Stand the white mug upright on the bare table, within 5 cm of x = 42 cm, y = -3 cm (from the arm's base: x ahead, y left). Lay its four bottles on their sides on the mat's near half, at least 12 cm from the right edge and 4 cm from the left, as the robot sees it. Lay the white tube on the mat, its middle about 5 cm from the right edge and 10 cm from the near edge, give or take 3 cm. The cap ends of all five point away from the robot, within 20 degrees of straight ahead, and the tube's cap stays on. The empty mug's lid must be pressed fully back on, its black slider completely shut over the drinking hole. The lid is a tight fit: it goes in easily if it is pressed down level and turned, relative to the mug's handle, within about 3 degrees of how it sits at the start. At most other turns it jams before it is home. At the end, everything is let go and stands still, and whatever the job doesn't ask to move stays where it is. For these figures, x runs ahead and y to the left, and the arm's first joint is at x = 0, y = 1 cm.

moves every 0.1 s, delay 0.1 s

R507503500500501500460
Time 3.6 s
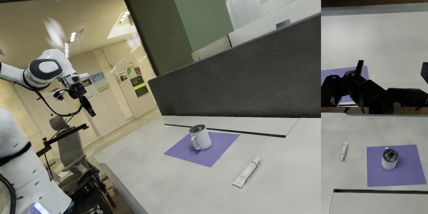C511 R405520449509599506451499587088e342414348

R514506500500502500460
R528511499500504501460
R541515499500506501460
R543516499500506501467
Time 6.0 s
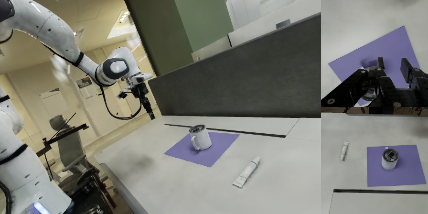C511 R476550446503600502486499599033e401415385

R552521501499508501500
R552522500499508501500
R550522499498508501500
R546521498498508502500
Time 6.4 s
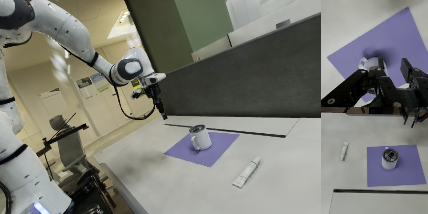C511 R490556447503600502493498600033e412421388

R545522498498507502500
R544522497498507502500
R540520497498507502500
R536518497497506502500
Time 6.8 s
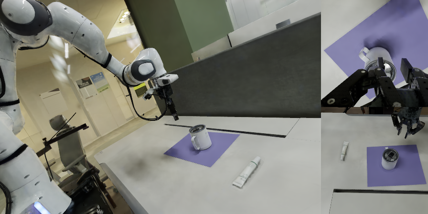C511 R502562447502600502499498600033e421428391

R531515497497505502500
R526512498497505502500
R522510497498504501500
R518508497498504501500
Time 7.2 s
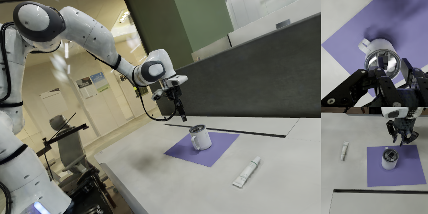C511 R509567447501600502503498600033e426434393

R514505496498503501500
R512504495498503501500
R511503495498503502500
R511503495498503502500
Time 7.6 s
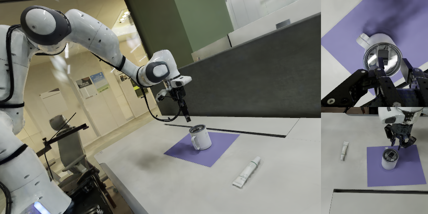C511 R513569447501600502504498600033e429437394

R511504495498503502500
R509503495498503501500
R506502495498502501500
R503500495498502501500
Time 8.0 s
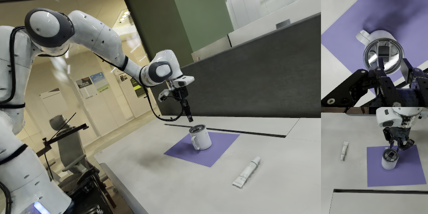C511 R515570447501600502506498600033e430439394

R502499495498502501500
R501498495498502501500
R501499495498502501500
R501499496
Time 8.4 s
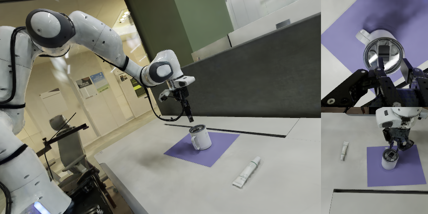C511 R515570447500600501507499600033e431439394

R501499497
hold
hold
hold
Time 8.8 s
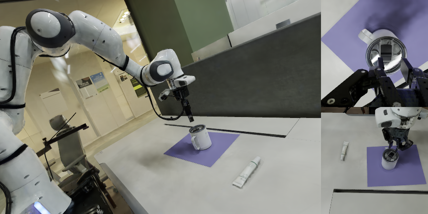C511 R516570446500600500508500600033e431440394

hold
R501505500
R502510499500499500500
R503519499
R505525499500498500500
R506525500
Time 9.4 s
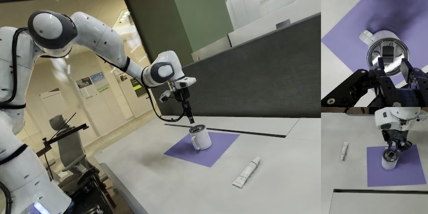C511 R515574445499600499507501600033e432442394

R507523501501497499500
R508519502502497498500
R508515503502497497500
R508513503502497497500
